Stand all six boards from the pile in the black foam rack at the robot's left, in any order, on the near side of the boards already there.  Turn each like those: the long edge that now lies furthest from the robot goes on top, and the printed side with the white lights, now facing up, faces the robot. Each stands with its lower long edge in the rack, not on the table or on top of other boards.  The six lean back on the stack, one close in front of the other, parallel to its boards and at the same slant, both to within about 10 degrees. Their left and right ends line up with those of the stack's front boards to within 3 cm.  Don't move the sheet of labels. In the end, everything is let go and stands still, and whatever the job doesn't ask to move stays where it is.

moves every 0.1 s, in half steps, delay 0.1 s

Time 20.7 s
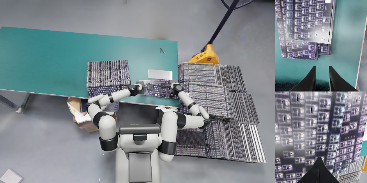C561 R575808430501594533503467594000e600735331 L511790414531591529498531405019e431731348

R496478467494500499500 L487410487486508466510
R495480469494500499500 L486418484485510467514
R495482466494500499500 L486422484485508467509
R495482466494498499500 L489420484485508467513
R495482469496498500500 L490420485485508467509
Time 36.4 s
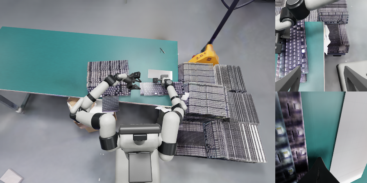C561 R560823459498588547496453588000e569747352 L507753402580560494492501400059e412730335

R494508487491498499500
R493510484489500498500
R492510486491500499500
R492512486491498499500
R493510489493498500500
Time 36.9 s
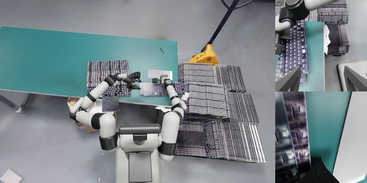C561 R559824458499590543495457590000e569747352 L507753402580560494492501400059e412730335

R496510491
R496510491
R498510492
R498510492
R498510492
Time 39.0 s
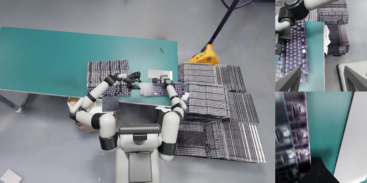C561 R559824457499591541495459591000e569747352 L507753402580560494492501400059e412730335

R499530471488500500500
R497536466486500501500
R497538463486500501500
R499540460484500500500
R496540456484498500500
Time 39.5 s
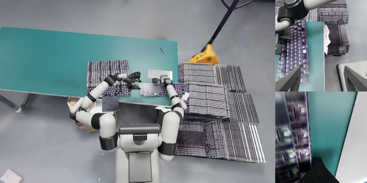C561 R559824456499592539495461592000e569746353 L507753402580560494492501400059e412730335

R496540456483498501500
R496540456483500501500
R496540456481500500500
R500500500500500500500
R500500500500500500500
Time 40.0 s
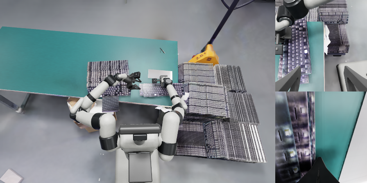C561 R558824454499594534494466594000e570746352 L507753402580560494492501400059e412730335

R499504509
R502504508
R501502505
R504502505
R515508521505504499500
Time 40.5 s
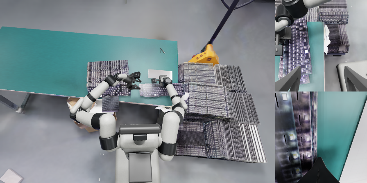C561 R557823453497595532493468595000e570745353 L507753402580560494492501400059e412730335

R513504517e480494514
R512504519507504497500e481496512
R512502514507504497500
R506502509505502499500e495502501
R514504511507504497500e495502501
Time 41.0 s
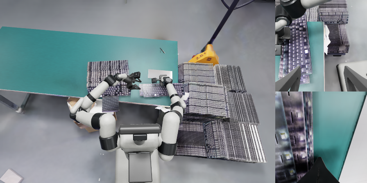C561 R557824454497595530492470595000e568745354 L507753402580560494492501400059e412730335

R521502515509506496500e492500505
R534508528514512497500e480500509
R521502520509506496500
R515504514507506497500e491500504
R514502511507504497500
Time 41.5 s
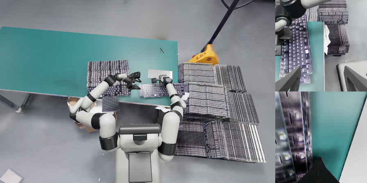C561 R557824454497595530492470595000e568745354 L507753402580560494492501400059e412730335

R509500505505502499500
R510500506505502499500
R506500506
R508500507
R508504502504502498500
R512508500
R513512494499504497500
R513518487498504496500
R516524482496506495500
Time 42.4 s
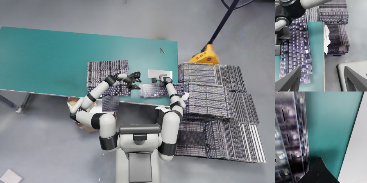C561 R557824455497595531494468595000e567745355 L507753402580560494492501400059e412730335

R516530477493504496500
R518534471490504497500
R519540465488504497500
R518540462489504495500
R519542458489504495500
R519542458488504497500
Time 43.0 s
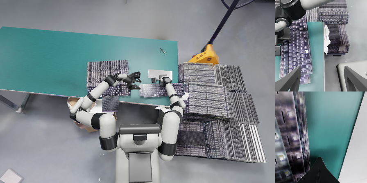C561 R557824455500595532495468595000e567745354 L507753402580560494492501400059e412730335

R517542457489502498500
R518542455489502498500
R517540457489502498500
R500500500500500500500
R500500500500500500500
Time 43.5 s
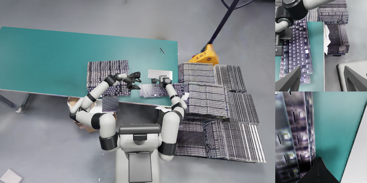C561 R557824453500595531494469595000e569746353 L507753402580560494492501400059e412730335

R509504508
R507504519
R507502516
R509502512505502499500
R530514532508508495500
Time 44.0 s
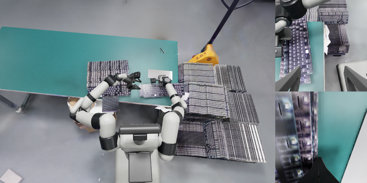C561 R555823453498596528493472596000e569745354 L507753402580560494492501400059e412730335

R514504523505504496500e471488517
R513506517507504497500e478494513
R512502514507504497500
R506500506
R509502505
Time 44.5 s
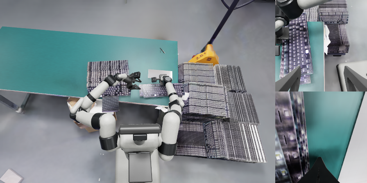C561 R557824455499596528494472596000e564743356 L507753402580560494492501400059e412730335

R509502505505502499500
R510500506505502499500
R508500507505502499500
R507504504
R507506500
R509512494
R509518489501502498500
R510522483
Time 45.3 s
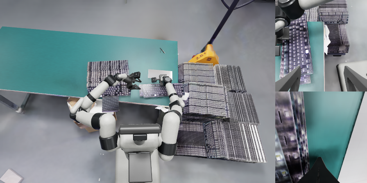C561 R557824455499595530494470595000e565744356 L507753402580560494492501400059e412730335

R512528477
R512532472
R514536466494500499500
R512536465491500499500
R512536465491502499500
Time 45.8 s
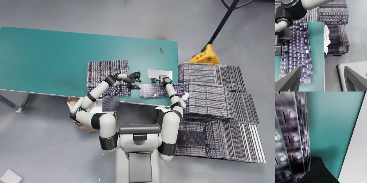C561 R557824455499595532493468594000e568745354 L507753402580560494492501400059e412730335

R513536463489502498500
R513536463489502498500
R511536462489502498500
R511536462489502498500
R511538462489502498500
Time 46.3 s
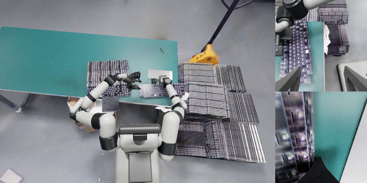C561 R557824453499595532493468594000e570745353 L507753402580560494492501400059e412730335

R511538462489502498500
R511536462489502498500
R509536461488502500500
R509538461488502500500
R509538461489502498500
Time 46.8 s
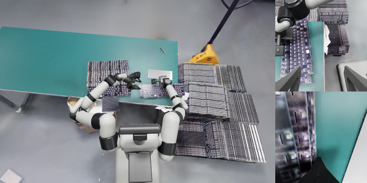C561 R557824452499595532494468595000e571746352 L507753402580560494492501400059e412730335

R511538460488502497500
R511538460488502497500
R509536461488500500500
R508538460488500500500
R511538460489502498500
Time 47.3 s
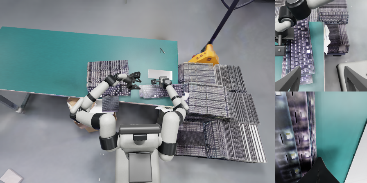C561 R557824451499595531494469595000e573746351 L507753402580560494492501400059e412730335

R511538460489502498500
R509538459489502498500
R508538460489502498500
R508538460491500499500
R509538459490500501500
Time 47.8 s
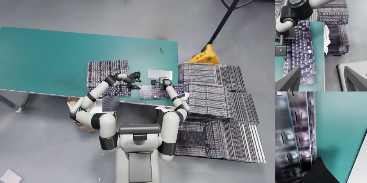C561 R557824449500595531493469595000e574746349 L507753402580560494492501400059e412730335

R508538460488502500500
R508538460489502498500
R508538460489500498500
R506538459489500498500
R509538459489502498500
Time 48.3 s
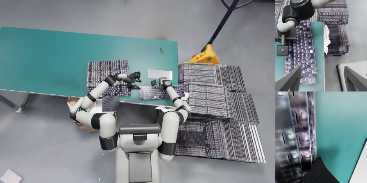C561 R557824447500595531493469595000e576747348 L507753402580560494492501400059e412730335

R507540458488502500500
R508540460490500501500
R506540459491500499500
R507538458489502498500
R507538458489502498500
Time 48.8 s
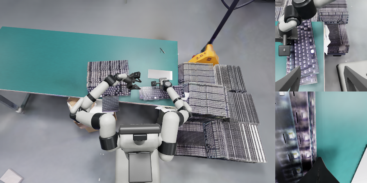C561 R557824446499595531493469595000e578747347 L507753402580560494492501400059e412730335

R506540459488500500500
R506540459488500500500
R507538458488502500500
R507538458489500498500
R505534465489500498500
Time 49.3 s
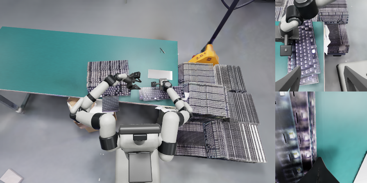C561 R556824444499595531493470595000e579747346 L507753402580560494492501400059e412730335

R505530473491500499500
R506528475491502499500
R506524478491502499500
R506524478491502499500
R506526478491502499500
R506526478491500499500
R506524478491500499500
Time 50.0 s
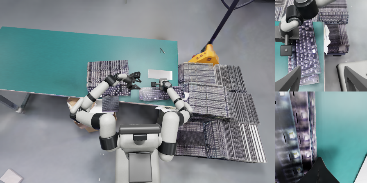C561 R556824444500595530493470595000e579747346 L507753402580560494492501400059e412730335

R506524478491502499500
R506526478493502500500
R506526478493502500500
R508524479493502500500
R508524479493502500500
R506526478493502500500
R506524478494502499500
R508524479494502499500
R506524478493500500500
R506528475494500499500
R508530472494502499500
R507534465494502499500
R505538461493500500500
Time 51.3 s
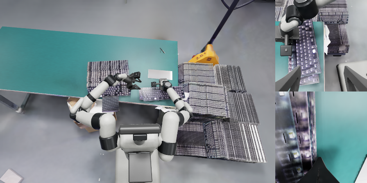C561 R556824444499596530493470595000e579747346 L507753402580560494492501400059e412730335

R504538458491500499500
R505540456491500499500
R504540458491500499500
R504540458488500500500
R504540458488502500500
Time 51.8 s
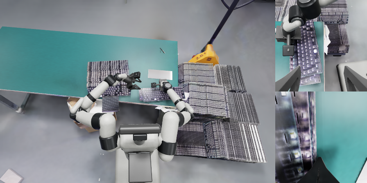C561 R556824442499595531492469595000e581747344 L507753402580560494492501400059e412730335

R505540456488502500500
R504540455489500498500
R504540455489500498500
R504540458488500500500
R503540457488500500500
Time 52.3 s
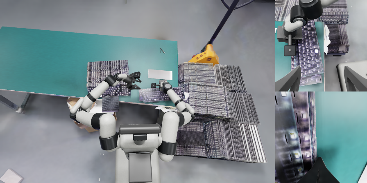C561 R556824441500595531492469595000e582747343 L507753402580560494492501400059e412730335

R504540455488500500500
R504540455488500500500
R504540455488500500500
R504540455488502500500
R504540455488502500500
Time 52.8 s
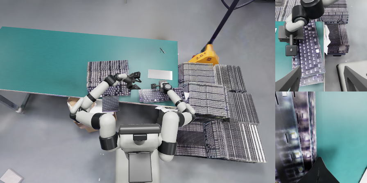C561 R556823439499595531492469595000e583747342 L507753402580560494492501400059e412730335

R502540454489500498500
R502540454489500498500
R504540455490500501500
R504540455490500501500
R504540455488500500500
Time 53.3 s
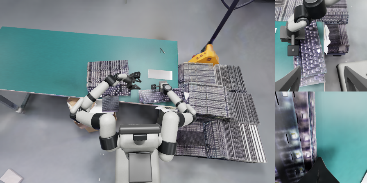C561 R556823438500595531492469595000e584747341 L507753402580560494492501400059e412730335

R501540456488500500500
R502540454488500500500
R502540454488500500500
R502540454488500500500
R502540454488500500500
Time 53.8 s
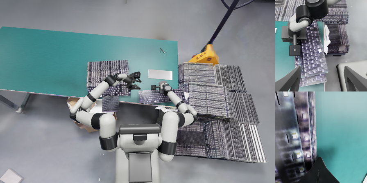C561 R556823436499595531491469595000e586747340 L507753402580560494492501400059e412730335

R500540453488500500500
R500540453488502500500
R502540454488502500500
R500540453488500500500
R500540453488500500500
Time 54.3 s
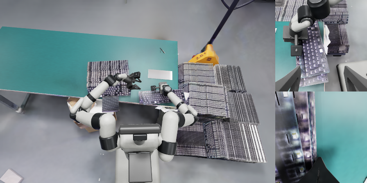C561 R556823435500595531492469595000e587747339 L507753402580560494492501400059e412730335

R500540453487500502500
R500540453487500502500
R500540453488500500500
R500540453488500500500
R500540453488500500500
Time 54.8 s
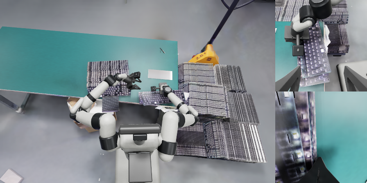C561 R556823433500595531491469595000e588746339 L507753402580560494492501400059e412730335

R500540453488500500500
R499536460488500500500
R499532467487500502500
R500530469487500502500
R500526472488500500500
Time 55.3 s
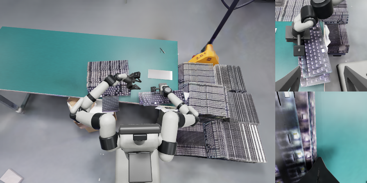C561 R556823432500595531491469595000e588746338 L507753402580560494492501400059e412730335

R500526472488500500500
R500528472490500501500
R500528472490500501500
R500528472491500499500
R500528472491500499500
R502528473491500499500
R500526472491500499500
R500526472490500501500
R500528472490500501500
R500528472491500499500
R500528472491500499500
R500528472491500499500
R500528472491500499500
R501530468491500499500
R500532465491500499500
R500536458491500499500
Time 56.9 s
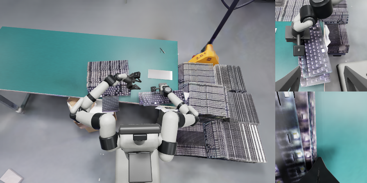C561 R556823432500595530491470595000e588746338 L507753402580560494492501400059e412730335

R500540453490500501500
R500540453490500501500
R500540453490500501500
R499540452488500500500
R499540452488500500500
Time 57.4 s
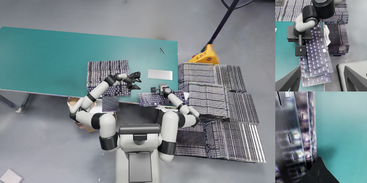C561 R555823431499595531491469595000e589746337 L507753402580560494492501400059e412730335

R500540451488500500500
R498540450487500502500
R499540452487500502500
R499540452487500502500
R498540450488500500500
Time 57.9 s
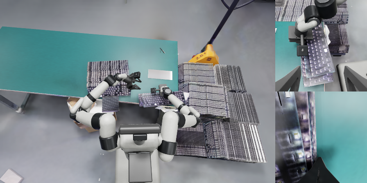C561 R555823429499595531491469594000e590746336 L507753402580560494492501400059e412730335

R498540450488500500500
R498540450487500502500
R499540452487500502500
R498540450487500502500
R498540450488500500500
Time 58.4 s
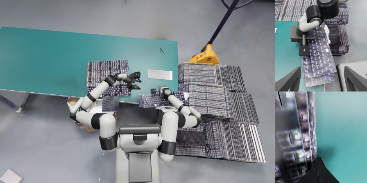C561 R555823427499595532491468594000e591745335 L507753402580560494492501400059e412730335

R498540450487500499500
R498540450486500501500
R498540450486498501500
R498540450487498502500
R499540448487500502500
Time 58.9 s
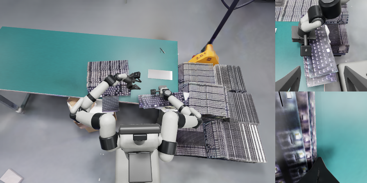C561 R555823426500595532490468594000e592745334 L507753402580560494492501400059e412730335

R499540448487500502500
R498540450486500501500
R496540449486500501500
R497540447486500501500
R497540447486500501500
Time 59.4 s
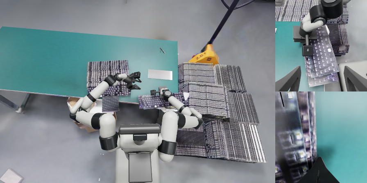C561 R555823425499595532490468594000e593745334 L507753402580560494492501400059e412730335

R497540447487500502500
R496540449487500502500
R500500500500500500500
R500500500
R501504498
